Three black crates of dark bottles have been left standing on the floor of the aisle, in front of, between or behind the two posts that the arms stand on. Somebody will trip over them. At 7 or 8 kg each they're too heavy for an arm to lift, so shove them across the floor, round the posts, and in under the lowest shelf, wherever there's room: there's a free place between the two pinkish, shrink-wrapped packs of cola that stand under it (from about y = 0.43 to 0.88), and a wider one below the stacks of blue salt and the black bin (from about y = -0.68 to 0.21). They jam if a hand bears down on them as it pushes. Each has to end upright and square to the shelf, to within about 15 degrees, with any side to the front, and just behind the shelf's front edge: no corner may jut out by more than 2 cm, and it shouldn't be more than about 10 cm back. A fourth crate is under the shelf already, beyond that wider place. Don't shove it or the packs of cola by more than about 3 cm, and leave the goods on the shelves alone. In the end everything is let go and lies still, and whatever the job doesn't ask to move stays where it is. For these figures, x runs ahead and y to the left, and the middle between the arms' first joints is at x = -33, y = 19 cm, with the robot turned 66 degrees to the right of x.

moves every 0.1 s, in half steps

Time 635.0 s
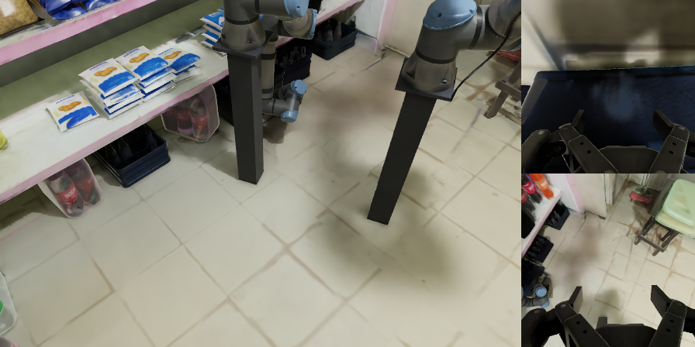C549 R671591593517590540593499463088 L497846674450570550429499430088

L493492509504500501500
L490490515
L490492513
L490490513
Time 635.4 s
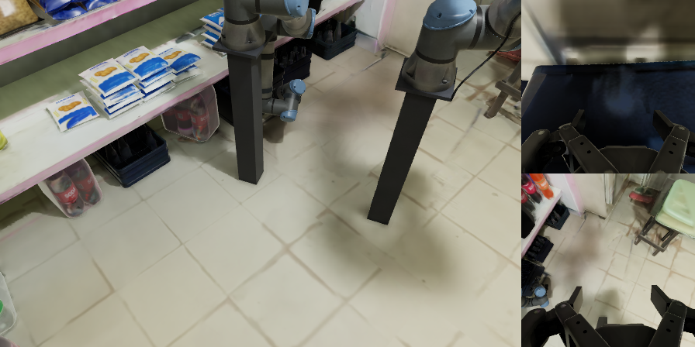C549 R671591593517590540593499463088 L496845676450569551428500430088

L489488517
L487486520
L486484524504498501500
L500500500500500500500
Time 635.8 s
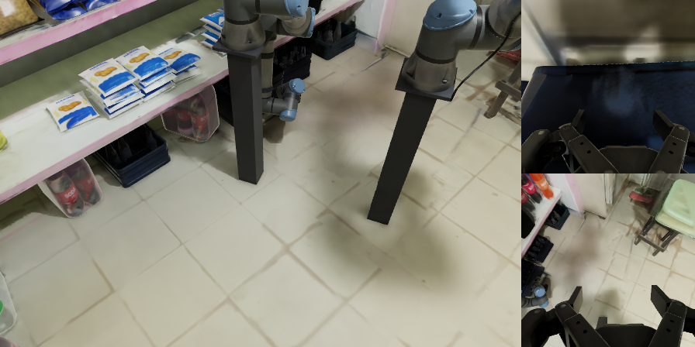C549 R671591593517590540593499463088 L495844676450570551428499430088

L500500500
L515510484
L508508489
L505504493
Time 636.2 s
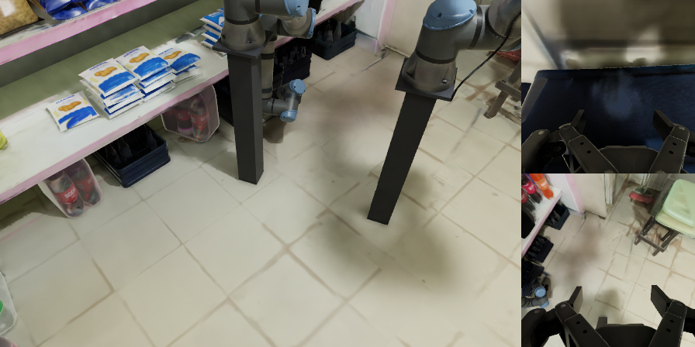C549 R671591593517590540593499463088 L496845675450570551428499430088

hold
L497496504502500500500
L494492513506498501500
L489488517
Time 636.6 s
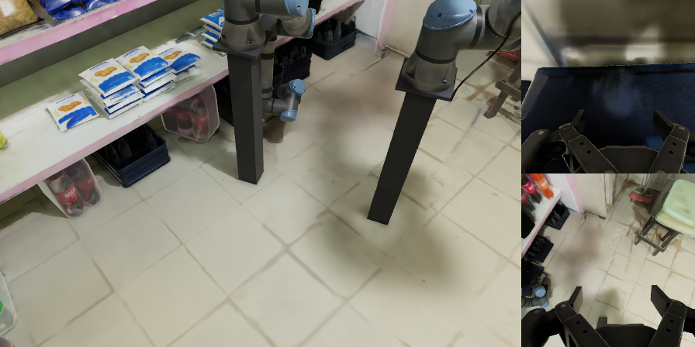C549 R671591593517590540593499463088 L495844676449569552429500430088

L488490512
L488490512
L491488517
L491488517
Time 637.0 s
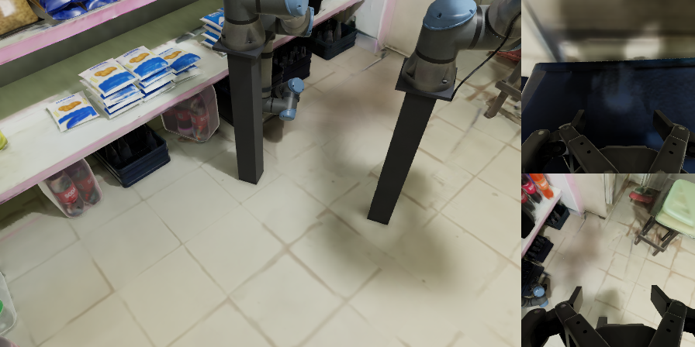C549 R671591593517590540593499463088 L494843677449569551428500430088

L489486521
L486482524
L484480528
L500500500500500500500
